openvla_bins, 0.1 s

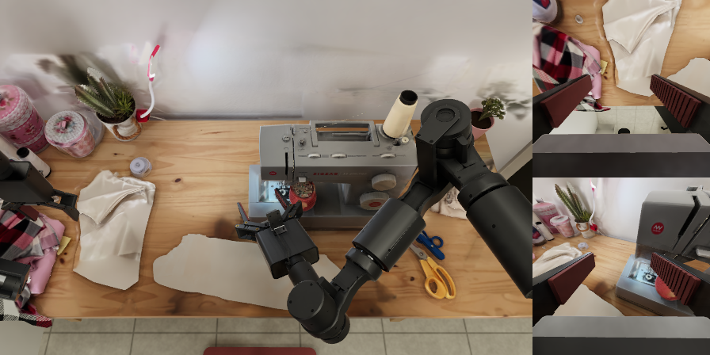R -19 50 907, -34 -51 79, 92 -34 18, 84. L -489 93 922, 0 48 88, 100 0 0, 86. Camera 1050, 0 -47 -88

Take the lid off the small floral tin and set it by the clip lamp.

128 128 128 128 128 128 254 130 120 133 130 129 127 255
